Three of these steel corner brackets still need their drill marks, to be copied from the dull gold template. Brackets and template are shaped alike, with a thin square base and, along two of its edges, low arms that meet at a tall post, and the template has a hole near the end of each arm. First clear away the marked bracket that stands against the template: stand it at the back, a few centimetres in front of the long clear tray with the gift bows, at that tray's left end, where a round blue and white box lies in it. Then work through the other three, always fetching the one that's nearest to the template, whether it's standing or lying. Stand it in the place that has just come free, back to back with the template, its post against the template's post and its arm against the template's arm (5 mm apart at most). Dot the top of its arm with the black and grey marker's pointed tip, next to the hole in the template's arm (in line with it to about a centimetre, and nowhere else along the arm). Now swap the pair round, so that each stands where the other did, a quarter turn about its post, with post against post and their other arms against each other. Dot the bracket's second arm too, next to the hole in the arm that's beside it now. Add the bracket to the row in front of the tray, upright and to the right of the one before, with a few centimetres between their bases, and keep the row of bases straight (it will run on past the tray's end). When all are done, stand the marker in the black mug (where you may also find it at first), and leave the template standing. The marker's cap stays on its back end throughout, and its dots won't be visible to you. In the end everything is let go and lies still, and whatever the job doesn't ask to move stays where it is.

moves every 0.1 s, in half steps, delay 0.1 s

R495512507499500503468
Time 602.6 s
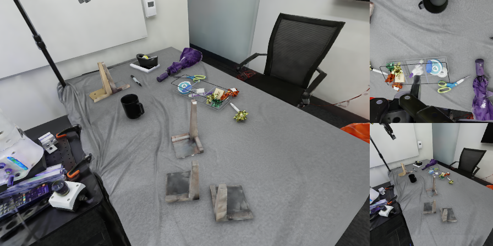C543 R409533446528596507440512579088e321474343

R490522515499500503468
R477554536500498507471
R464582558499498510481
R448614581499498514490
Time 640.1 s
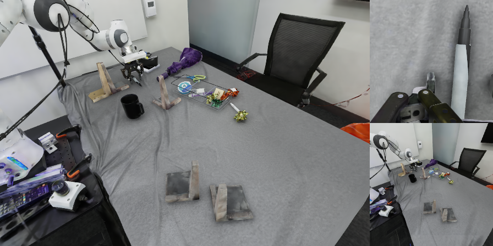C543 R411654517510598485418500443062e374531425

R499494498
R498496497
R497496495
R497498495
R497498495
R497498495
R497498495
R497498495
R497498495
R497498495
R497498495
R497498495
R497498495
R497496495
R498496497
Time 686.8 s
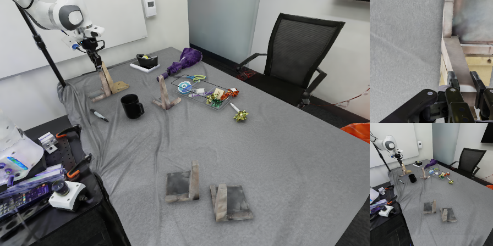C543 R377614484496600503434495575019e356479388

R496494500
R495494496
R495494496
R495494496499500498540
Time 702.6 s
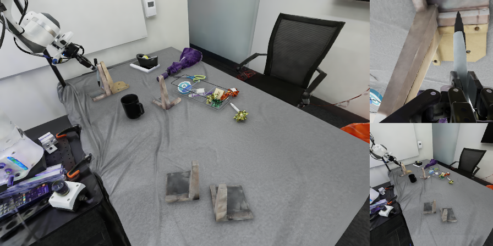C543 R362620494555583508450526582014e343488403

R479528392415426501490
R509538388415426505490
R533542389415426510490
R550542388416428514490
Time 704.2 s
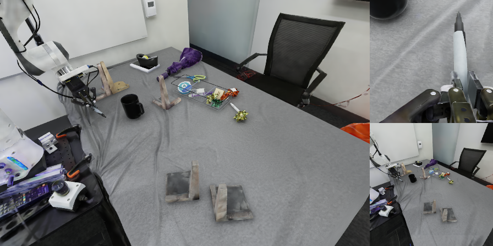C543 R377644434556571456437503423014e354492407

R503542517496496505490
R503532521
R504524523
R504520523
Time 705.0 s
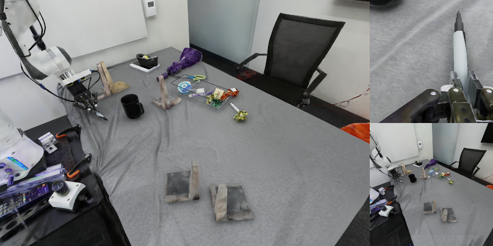C543 R377649435556570456438500422014e355495410

R501510506
R499506503
hold
hold
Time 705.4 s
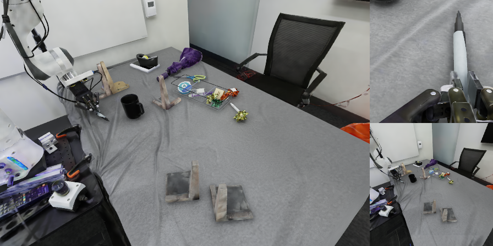C543 R378650436555571456438500422014e356497411

R497496499
R499496498
R499496498
R499496498
R499494498
R499494498
R499494498
R499494498
R499494498
R499496498
R498496497
R498496497
R498498497
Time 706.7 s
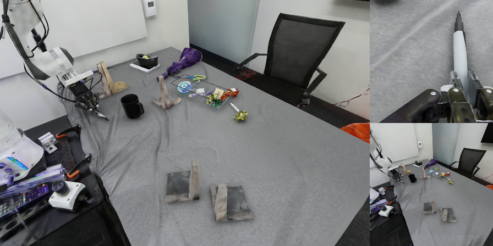C543 R378650436555571456438500422014e356497411

hold
hold
hold
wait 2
R500500500500500500540
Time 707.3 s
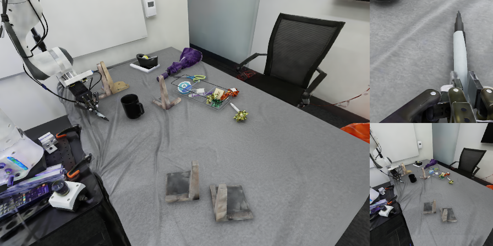C543 R378650436555571456438500421014e356496411

R500500500500500500540
R500500500500500500540
R500500500500500500532
R500500500500500500523
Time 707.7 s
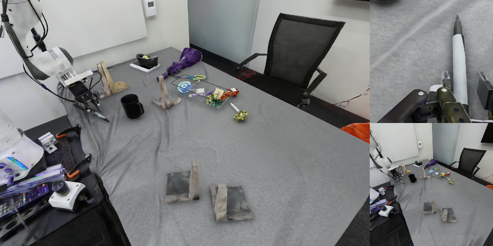C543 R378650436555571456438500421042e356496411

R500500500500500500514
hold
hold
hold
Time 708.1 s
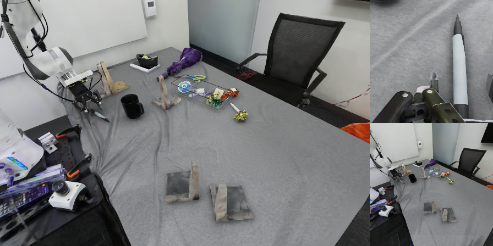C543 R378650436555571456438500421056e356496410

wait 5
R501488502502502499500
R499474503503504501500
R498448520516518500500
R497424534528532500500
R493416555547552501500
R493418569560566500500
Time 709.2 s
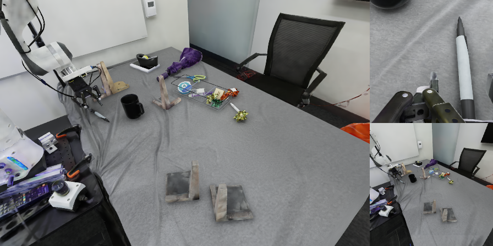C543 R377642441551575459430508429056e355491405

R489424573567578500500
R484430572568584502500
R472426567563590505500
R463420563560592507500
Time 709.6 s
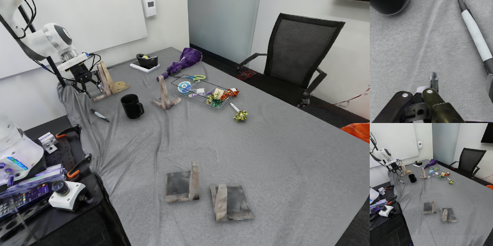C543 R376631454536588470410525466056e354483395

R463414563554594510500
R466410566551594512500
R486412571545596518500
R504418579540598521500
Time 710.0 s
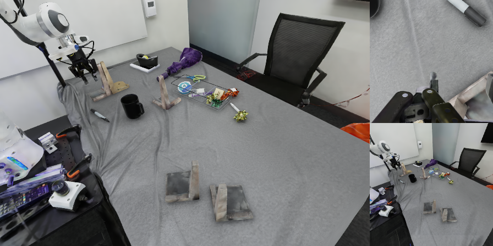C543 R370617466519597484404522515056e352478386

R522434586536598523500
R536448597534596527500
R533486589526584524500
R531518577520570523500
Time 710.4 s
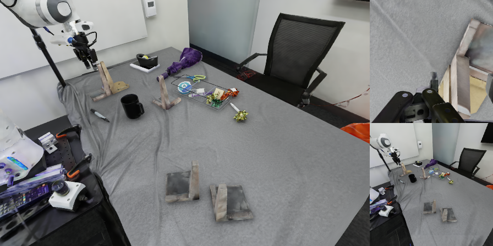C543 R374606477504600498419504559056e352476382

R519546556512548516500
R509562539505532513500
R503554526501520509500
R501538522500514507500
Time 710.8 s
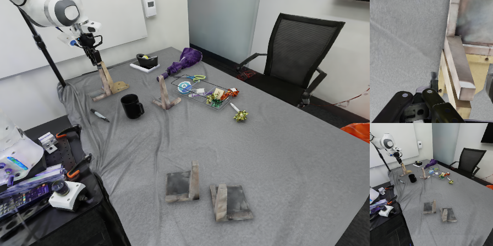C543 R376611482499600504430496572056e355478384

R504522519499512505500
R506514518499510505500
R505512516498508504500
R504512514498508504500
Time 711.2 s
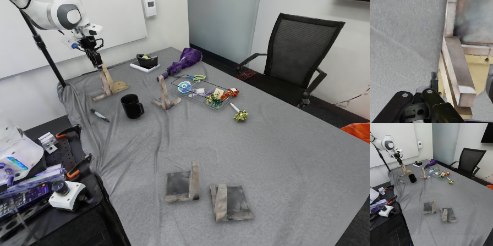C543 R376612483498600505432495573056e356479387

R503514510498508504500
R501512506498506504500
R501508502
hold
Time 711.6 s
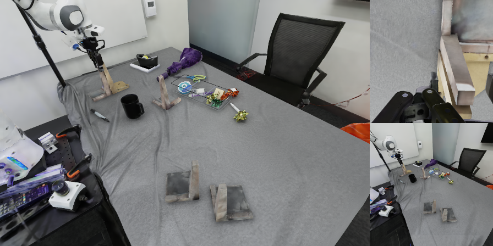C543 R377614485497600504434495575056e357480388

R499496498
R498494497
R498494497
R497496495
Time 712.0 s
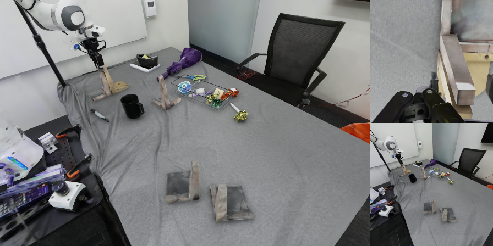C543 R377614485497600504434495575056e357480389

R497496495
R498496497
R498496497
R498496497
R498496497
R498496497
R498498497
R498500497
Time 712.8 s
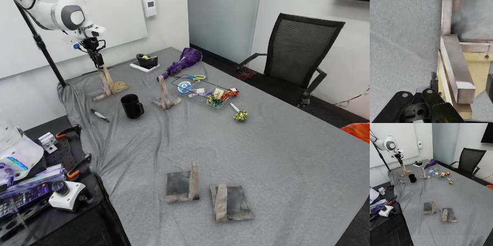C543 R377614485497600504434495575056e357480389

R498502497
R498502497
R498502497
hold
hold
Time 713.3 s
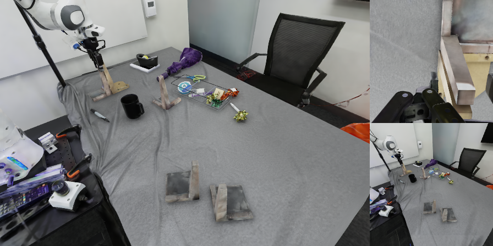C543 R377614485497600503434495575056e357480389

hold
hold
hold
R501500502500498500460
R501500502500498500460
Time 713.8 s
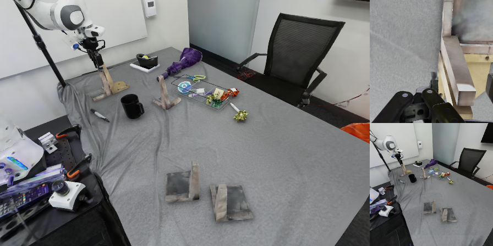C543 R377614484497600503434495575053e357480388

R501500502500498500460
R501500502500498500460
R501500502500500500467
R501500502500500500476
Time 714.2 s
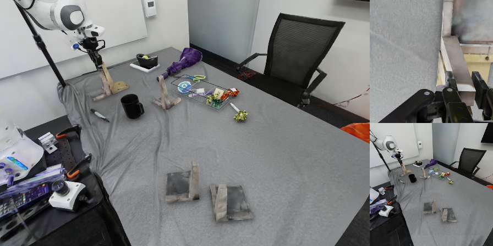C543 R376614484497600503434495575019e357480388

R501500502500500500481
R501500502500500500481
R501500502500500500481
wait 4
R492492493
R482484485
R480466473
R477446460
R502416432500504500490
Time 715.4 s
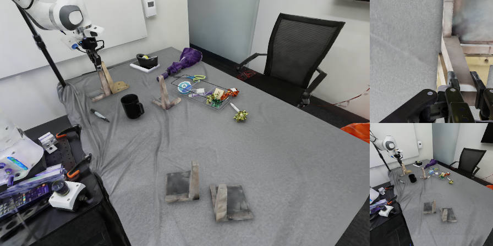C543 R374613483496600503434495575019e355478385

R529392410
R559378383502508499490
R581374361502510496490
R596380350502514496490
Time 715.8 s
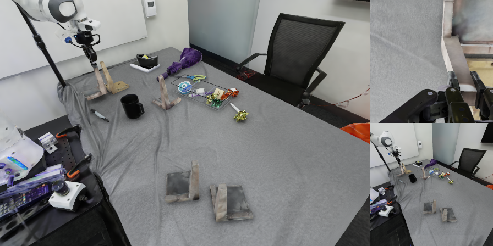C543 R380601470495600502437496578019e350474373

R601386347502516496490
R607398353503518498490
R610406358503520498490
R617420367504522500490
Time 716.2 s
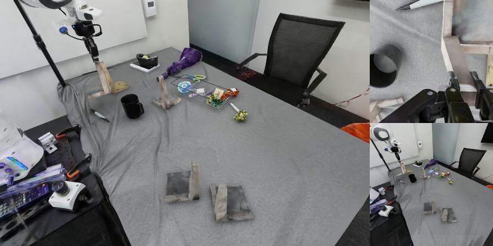C543 R397587449497600501445497583019e342471357

R625430372503524498490
R636442380503528498490
R645452384502528496490
R654462390500532496490
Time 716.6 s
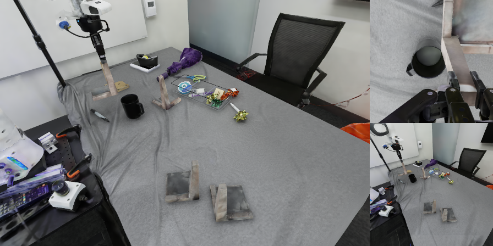C543 R416580430496600504458495591019e339470349

R662468397498532497490
R673478407496534498490
R680488416496536498490
R690500425495540499490
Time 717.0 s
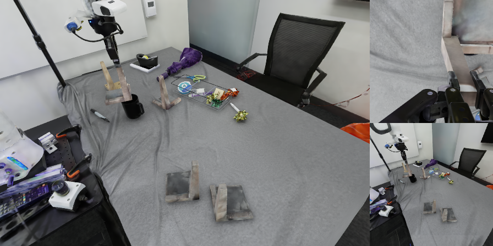C543 R437578414498600506476494597019e343471351

R696510428495542499490
R702520438495546499490
R707526450495552499490
R705540474496562498490
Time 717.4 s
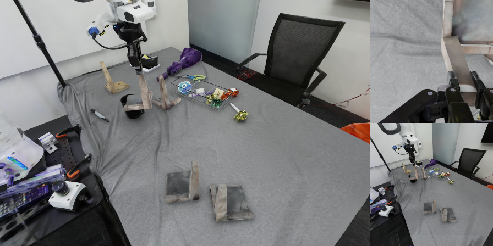C543 R461581402499600505497495600019e357472358

R703550496499570498490
R676566537499574498490
R653578569499576498490
R612588606499574498490
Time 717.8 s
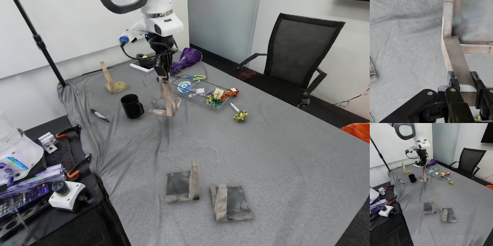C543 R483590401500600504531496595019e375479367

R581592631501572497490
R555584623500558496490
R540576601500546496490
R535556561500530496490
